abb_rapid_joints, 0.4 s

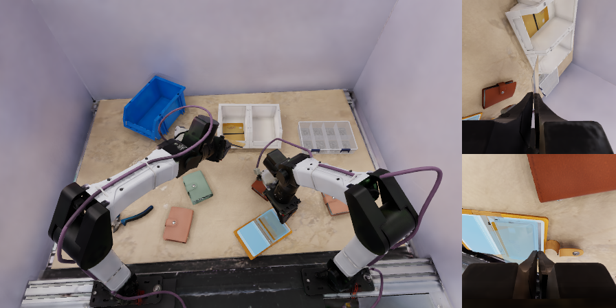R joints 29 96 54 -49 -9 -1, 187 -169 24, -10 13 -99, 49 -85 -17, 0. L joints -39 98 76 -22 -12 -102, 384 1 172, 66 -27 -70, 65 -25 72, 1. Camera -90 3 864, 54 -2 -84, -5 -100 -1
T_ROB_R: MoveAbsJ [28.8,95.6,54.2,-49.4,-9.3,-1.3], vmax, fine, tool0;
T_ROB_R: g_MoveTo 0.0;
T_ROB_L: MoveAbsJ [-38.6,98.4,75.6,-22.0,-12.0,-101.9], vmax, fine, tool0;
T_ROB_L: g_MoveTo 0.7;

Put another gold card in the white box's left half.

T_ROB_R: MoveAbsJ [29.0,96.1,53.5,-47.9,-9.3,-1.6], vmax, fine, tool0;
T_ROB_L: MoveAbsJ [-36.8,112.4,91.8,-28.7,-16.5,-107.3], vmax, fine, tool0;
T_ROB_L: g_MoveTo 0.0;
